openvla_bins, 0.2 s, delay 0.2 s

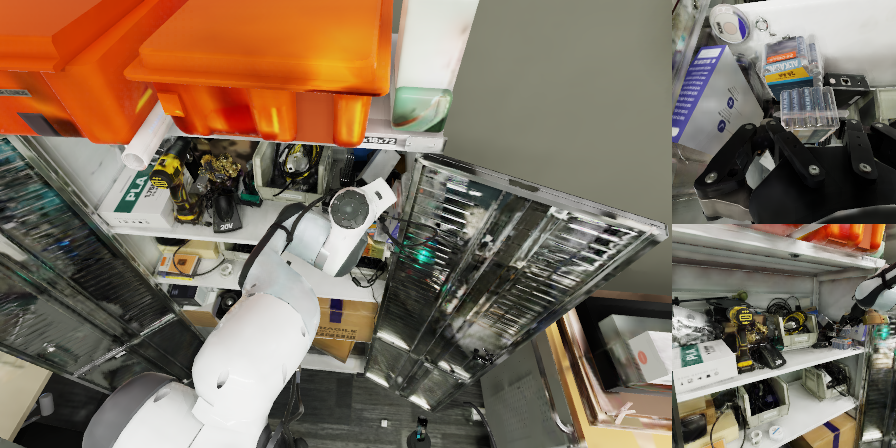R 72 -34 914, 13 -1 99, -97 -19 12, 55. Camera 1122, 0 -62 -79

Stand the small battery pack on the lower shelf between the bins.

117 145 116 122 131 136 44
